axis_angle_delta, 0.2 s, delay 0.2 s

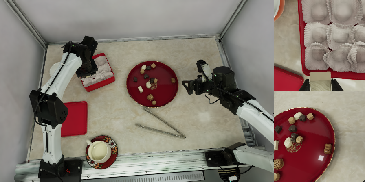R 351 -248 183, 66 40 -63, 36 -91 -20, 90. L 445 269 126, 13 16 -98, 39 -92 -9, 27. Camera -10 37 927, 40 -2 -92, -6 -100 0

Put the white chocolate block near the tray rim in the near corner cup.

right position: 0.0 0.0 0.0
left position: -0.8 1.3 -5.6; rotation: 0.39 0.85 0.36 7.5; gripper: 2.3
